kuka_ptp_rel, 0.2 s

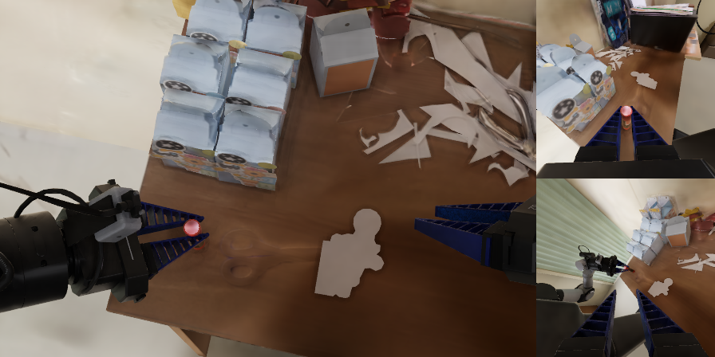R joints -40 -59 -5 -115 -113 83 -70, 341 -99 262, 15 85 -50, 56 -49 -66, 37. L joints 5 24 14 -129 80 75 140, 329 121 72, 45 -79 -40, -87 -50 0, 18. Camera 147 5 949, 28 6 -96, 20 -98 0

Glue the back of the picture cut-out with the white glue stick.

R: GRIP(35.9)
L: PTP_REL {A1 -0.50, A2 0.38, A3 0.31, A4 -0.61, A5 0.09, A6 0.36, A7 -1.30}
L: GRIP(0.0)
